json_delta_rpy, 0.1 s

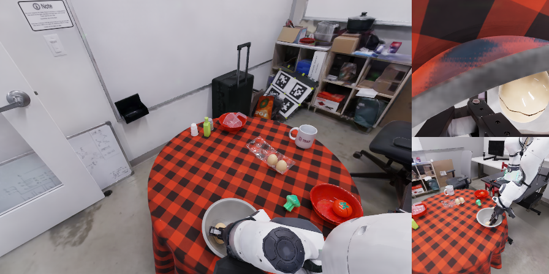R 549 233 26, 51 -11 -85, 71 62 34, 60. Camera 365 443 674, 58 -51 -63, -69 -73 -5

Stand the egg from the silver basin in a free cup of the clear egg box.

{}
